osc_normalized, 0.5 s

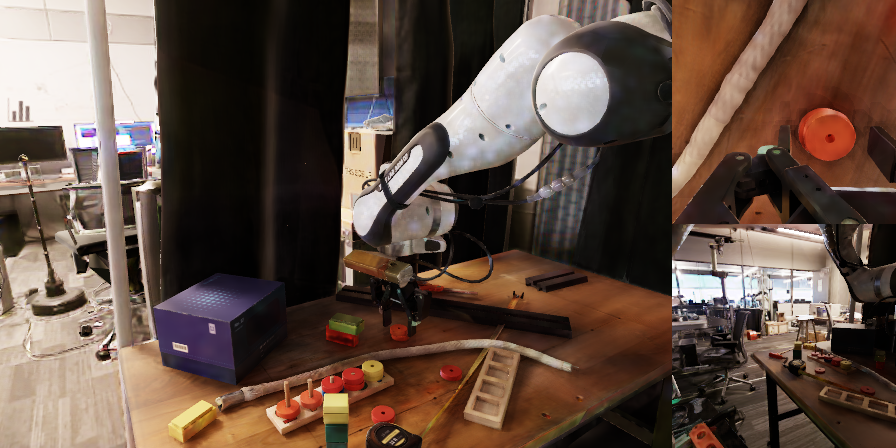R 641 -177 23, 0 0 -100, 100 2 0, 56. Camera 121 479 461, 71 -66 -25, -69 -73 -3

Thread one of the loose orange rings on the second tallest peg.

[-0.001, 0.000, 0.002, 0.003, -0.002, -0.001, 0.63]
